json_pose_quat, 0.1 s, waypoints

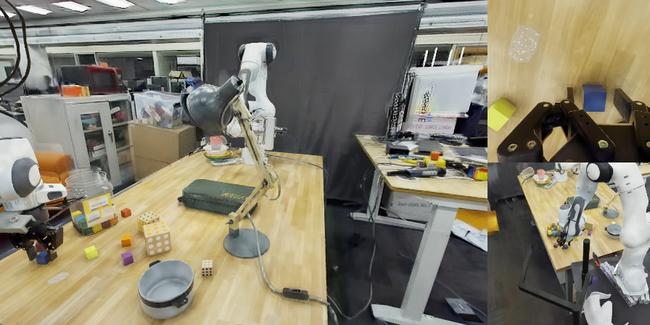R 358 313 19, 0 0 -100, -46 89 0, 53. Camera 135 -460 498, 83 46 -31, 48 -88 1
{"arm": {"position": [0.358, 0.313, 0.019], "rotation": [0.001, 0.239, -0.971, -0.001], "gripper": 0.053}}

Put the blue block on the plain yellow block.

{"arm": {"position": [0.358, 0.313, 0.020], "rotation": [0.000, 0.244, -0.970, -0.001], "gripper": 0.000}}
